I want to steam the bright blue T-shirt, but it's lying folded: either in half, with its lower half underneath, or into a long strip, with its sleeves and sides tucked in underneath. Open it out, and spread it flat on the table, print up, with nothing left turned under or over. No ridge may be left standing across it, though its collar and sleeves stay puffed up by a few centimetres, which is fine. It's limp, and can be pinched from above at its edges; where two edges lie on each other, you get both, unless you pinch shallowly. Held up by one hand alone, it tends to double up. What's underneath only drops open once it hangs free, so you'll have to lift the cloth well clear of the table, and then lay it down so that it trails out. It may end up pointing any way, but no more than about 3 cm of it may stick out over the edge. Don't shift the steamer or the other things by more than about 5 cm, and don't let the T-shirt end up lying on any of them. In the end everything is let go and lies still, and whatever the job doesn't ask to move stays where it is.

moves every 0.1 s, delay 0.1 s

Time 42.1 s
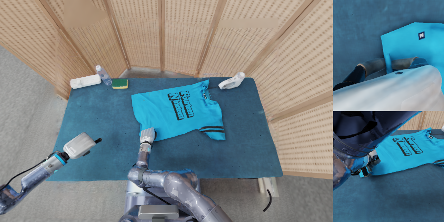C568 R470711283500599486502514599007e510615238 L403676270503600505563494577055e377573219

hold
R504494500501500500540 L502501500500499500500
R508489499501500500540 L504501500
R517482499502499499540 L509503501500496500500
R524478498502498500523 L512504502500494500500
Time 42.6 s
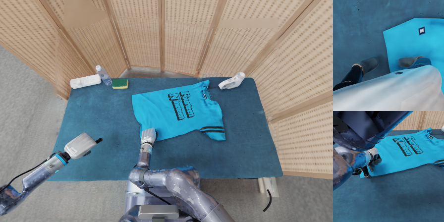C568 R474707282499599486502514599045e513612241 L404676271502600506561494579055e377574219

R520483500502498499511 L511503501499496499500
R523486502503498499500e512483513 L512504501499495499500
R528487498502497500500e517481515 L515506503499494500500
R533486500502497499500 L519507502499494499500
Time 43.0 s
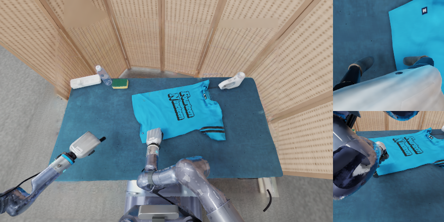C568 R484701281500599488499512599053e520605248 L409678272501600506555495583055e377575219

R533489502503497500500 L519507502499493499500
R535494502502496499500 L521508502498492498500
R537496502502496499500 L521509502498492498500
R536496502502496500500 L522509503499492499500
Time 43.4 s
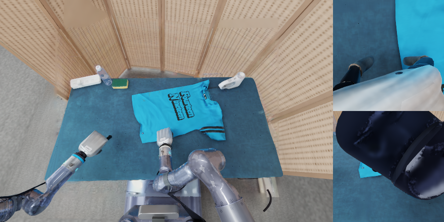C568 R498698281500600491494509599053e530601253 L416681273500600505547496588055e377580220

R537497501502496499500 L523509503499492498500
R537497502502496499500 L524508503498492497500
R522498501 L515505502499496498500
R522498501501498500500 L516505502499496498500
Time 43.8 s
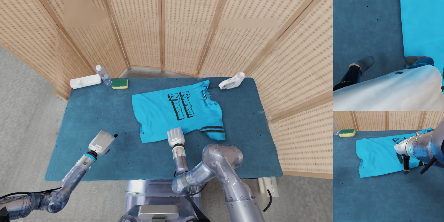C568 R511697282501600494490507599053e541598255 L424684275501600504538496592055e378588224

R528497500501496501500 L517507503500494500500
R538497501501496499500 L524508503499493499500
R521498501 L516505501499495498500
R521500500501498500500e521499499 L516505502499495498500
